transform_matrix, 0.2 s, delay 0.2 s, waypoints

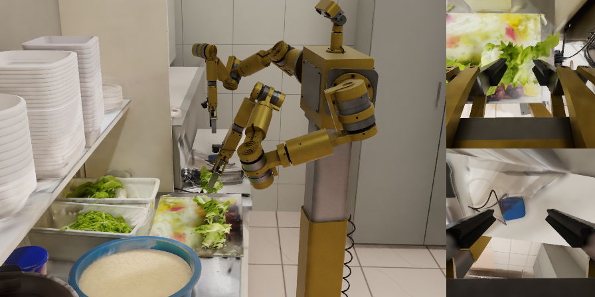R 364 -462 89, -1 1 -100, 0 -100 -1, 91. L 428 163 98, 42 -7 -91, -13 -99 1, 49. Camera 556 1836 842, -10 -93 -34, -99 10 0
right matrix: 1.000 -0.004 -0.014 0.364 -0.004 -1.000 0.010 -0.462 -0.014 -0.010 -1.000 0.089; gripper: 0.091
left matrix: 0.900 -0.128 0.416 0.428 -0.111 -0.992 -0.065 0.163 0.421 0.013 -0.907 0.098; gripper: 0.049

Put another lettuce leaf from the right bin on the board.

right matrix: 1.000 -0.002 -0.013 0.364 -0.002 -1.000 0.011 -0.461 -0.013 -0.011 -1.000 0.088
left matrix: 0.895 -0.146 0.422 0.410 -0.121 -0.989 -0.085 0.159 0.430 0.024 -0.903 0.081; gripper: 0.048
